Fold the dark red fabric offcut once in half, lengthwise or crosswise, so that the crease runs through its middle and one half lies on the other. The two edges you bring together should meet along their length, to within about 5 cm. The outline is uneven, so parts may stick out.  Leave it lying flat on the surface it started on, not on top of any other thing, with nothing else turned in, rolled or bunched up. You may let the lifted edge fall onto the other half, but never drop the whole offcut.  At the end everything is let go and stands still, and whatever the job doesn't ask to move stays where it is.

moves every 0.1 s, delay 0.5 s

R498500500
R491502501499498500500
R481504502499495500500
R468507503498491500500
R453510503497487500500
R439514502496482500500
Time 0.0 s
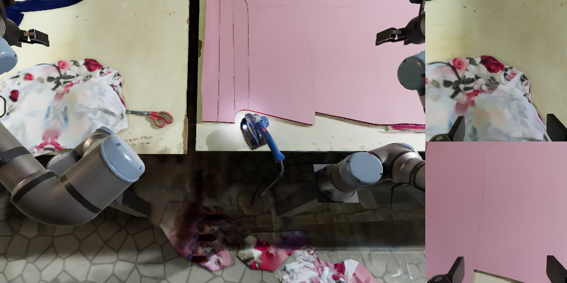C568 R640669405500589546600500500088 L354669407499588547600500501087

R425517499495479500500
R413519494494475499500
R402522486493472498500
R393524477492469498500
R386525466492466497500
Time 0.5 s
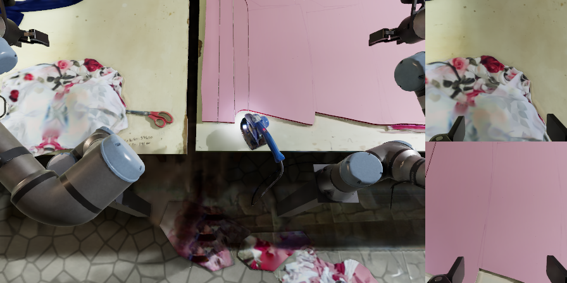C568 R633670406496589545600500507088 L354669407499588547600500501087

R382527454492464496500
R381528442492462495500
R410522451494471496500
R411523440494470495500
R413524429494468495500
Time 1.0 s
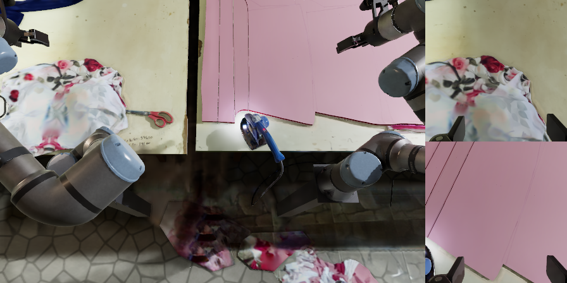C568 R606676405486592537594501533088 L354669407499588547600500501087

R410526413494464494500
R430521427495471495500
R433523416495469494500
R438524405496467493500
R441526390496464492500
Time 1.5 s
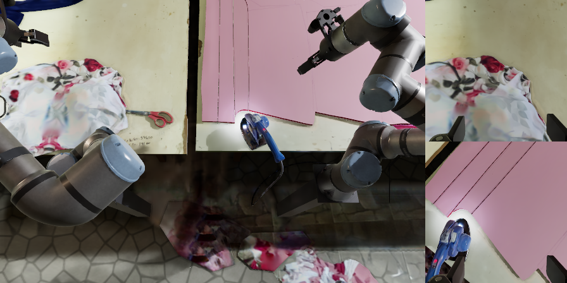C568 R574683391479595524577501563088 L354669407499588547600500501087

R456521410497471493500
R462522402497470492500
R470522396498469492500
R477524386499466491500
R485525378499464491500
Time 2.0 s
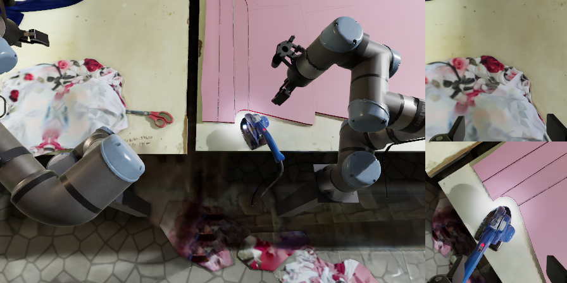C568 R550690367479597511552501585088 L354669407499588547600500501087

R495525377500463491500
R505524380501464491500
R514523387501466491500
R521521397502468492500
R526519407502471493500
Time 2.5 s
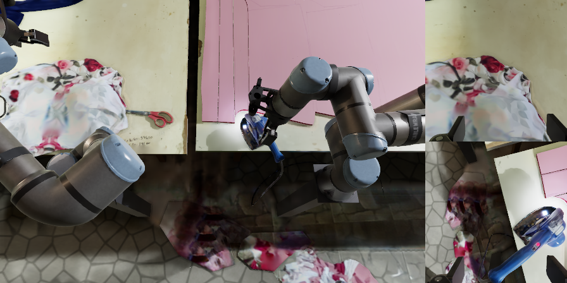C568 R537696336484599502521501598088 L354669407499588547600500501087

R529517419502474494500
R529515431502477495500
R527513444502481496500
R523510456502485496500
R517508469502489497500
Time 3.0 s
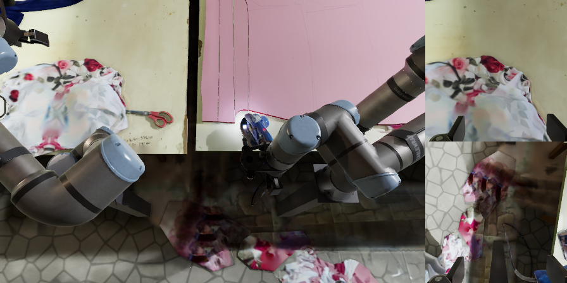C568 R537703301493600498484501599088 L354669407499588547600500501087

R511505481501493498500
R506503489501496499500
R503502495
R502501497
hold
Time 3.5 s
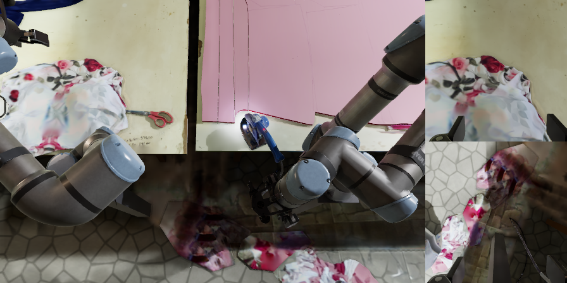C568 R544707281499600499462500593088 L354669407499588547600500501087

hold
hold
hold
hold
hold
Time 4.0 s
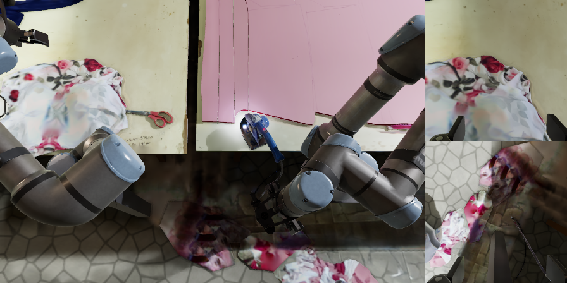C568 R546708277500600500458500591088 L354669407499588547600500501087

R499502498
R497506492
R493512481500498500500
R489520467500496500500
R486530452500494500500
R485540437500492500500
R486552424499490500500
R489564412499489500500
R494577403499488500500
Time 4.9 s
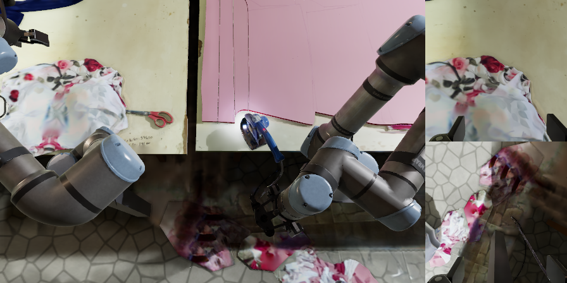C568 R546710275500600500457500590088 L354669407499588547600500501087

R502589397500486500500
R504572420500489500500
R513581418500488500500
R522591418500487500500
R520574435500490500500
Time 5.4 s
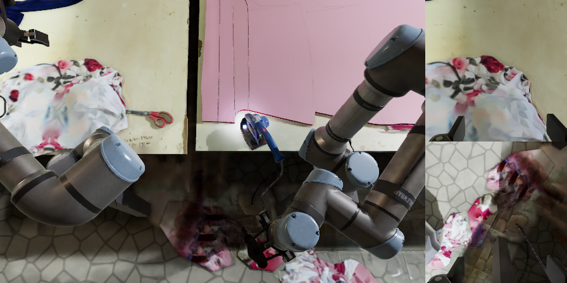C568 R541723256500600500450500586088 L354669407499588547600500501087

R529589431500488500500
R540602431500487500500
R534584446499489500500
R545598446499487500500
R555610450499486500500
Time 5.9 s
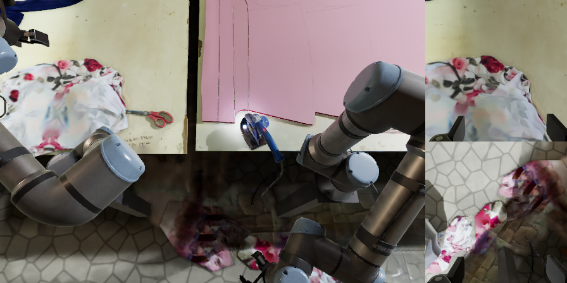C568 R542747229500600500439500579088 L354669407499588547600500501087

R547589462500489500500
R557602467500487500500
R566611475500486500500
R554590483500488500500
R562600491500487500500
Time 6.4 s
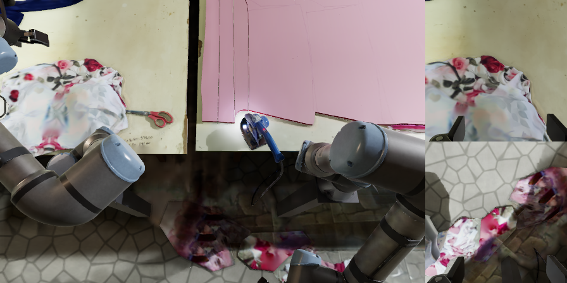C568 R552775210500600500430500571088 L354669407499588547600500501087

R567605502500486500500
R573614513500484500500
R559590514500487500500
R559591524500487500500
R557588534499486500500
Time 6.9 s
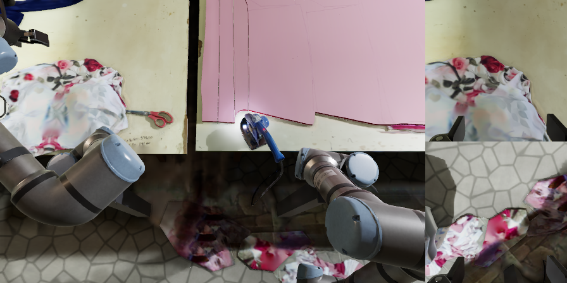C568 R569805200500600500421500561088 L354669407499588547600500501087

R558591544499485500500
R556589554499485500500
R551583560500485500500
R543574564500486500500
R535564563500487500500
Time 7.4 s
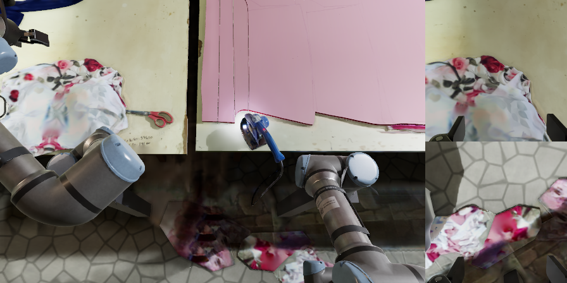C568 R588835202500600501413500549088 L354669407499588547600500501087

R528553561500488500500
R521543555500489500500
R515534548500491500500
R510525538500493500500
R507517528500495500500
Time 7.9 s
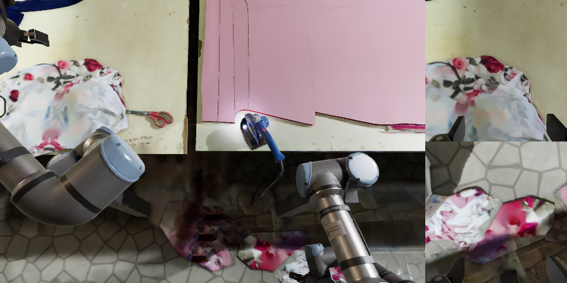C568 R605861217500600500406500535088 L354669407499588547600500501087

R504511518500497500500
R502506510
R501503505
R500501502
hold
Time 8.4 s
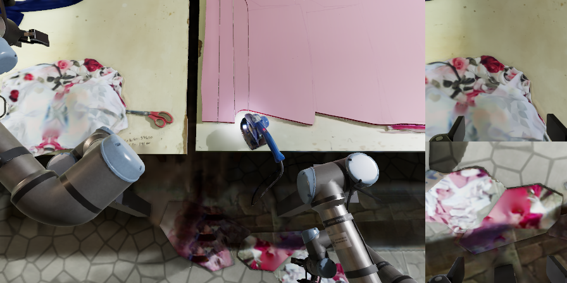C568 R611874232500600500403500525088 L354669407499588547600500501087

hold
hold
R502503499
R506510497500501500500
R513522495500503501500
